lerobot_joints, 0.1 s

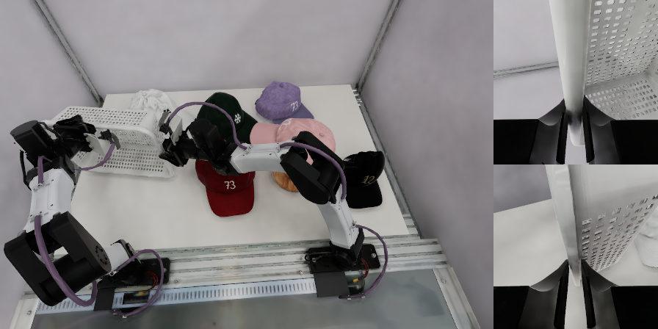R joints 55 119 81 26 -15 -3, 312 215 167, 32 93 -20, 94 -33 -1, 15. L joints 30 68 46 1 40 102, 372 432 262, 95 -19 -26, -26 2 -96, 13. Camera -190 -9 841, 55 -3 -84, -7 -100 0
{"right_j1.pos": 54.7, "right_j2.pos": 119.5, "right_j3.pos": 81.2, "right_j4.pos": 26.3, "right_j5.pos": -15.4, "right_j6.pos": -2.5, "right_grip.pos": 18, "left_j1.pos": 30.0, "left_j2.pos": 67.7, "left_j3.pos": 46.1, "left_j4.pos": 0.6, "left_j5.pos": 39.9, "left_j6.pos": 102.3, "left_grip.pos": 15}

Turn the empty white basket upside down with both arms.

{"right_j1.pos": 55.5, "right_j2.pos": 117.2, "right_j3.pos": 77.3, "right_j4.pos": 31.0, "right_j5.pos": -14.1, "right_j6.pos": -16.6, "right_grip.pos": 0, "left_j1.pos": 31.8, "left_j2.pos": 69.2, "left_j3.pos": 33.0, "left_j4.pos": 35.3, "left_j5.pos": 49.5, "left_j6.pos": 89.9, "left_grip.pos": 0}
